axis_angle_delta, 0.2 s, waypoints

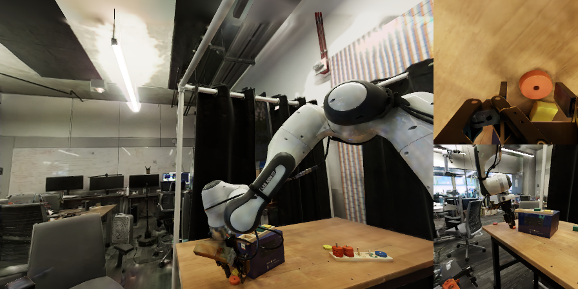R 544 195 19, 11 -26 -96, 88 48 -3, 53. Camera -57 508 389, 90 -40 15, -40 -92 -5

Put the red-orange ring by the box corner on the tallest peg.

position: 0.3 0.5 -0.3; rotation: 0.74 -0.67 0.01 1.5; gripper: 5.4
